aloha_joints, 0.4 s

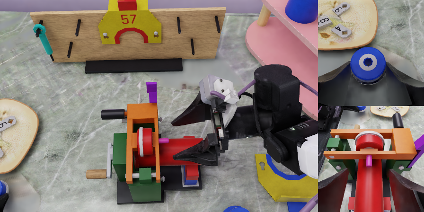R joints 21 85 41 16 -69 -26, 252 -41 167, -5 99 -16, 100 5 -1, 68. L joints 77 74 12 -39 77 101, 175 362 43, 94 -26 -22, -26 -97 1, 58. Camera 5 -10 706, 51 1 -86, 1 -100 -1
[1.348, 1.294, 0.202, -0.683, 1.336, 1.771, 0.66, 0.369, 1.481, 0.715, 0.283, -1.211, -0.446, 0.78]

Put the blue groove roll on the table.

[1.348, 1.278, 0.202, -0.683, 1.336, 1.771, 0.52, 0.369, 1.481, 0.715, 0.283, -1.211, -0.446, 0.79]
